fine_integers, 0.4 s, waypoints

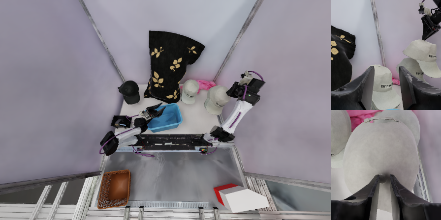R 308 -455 389, 84 -10 -53, -19 -97 -12, 16. L 197 60 373, 38 -66 64, -79 -60 -15, 36. Camera -166 17 955, 49 3 -87, 1 -100 -3
30815,-45510,38855,-27125,3564,-15190,1624,19658,5995,37308,8776,-6318,21156,3598

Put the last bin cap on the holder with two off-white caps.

32510,-47657,38374,-27508,2533,-16379,0,19658,5995,37309,8743,-6329,21136,3578
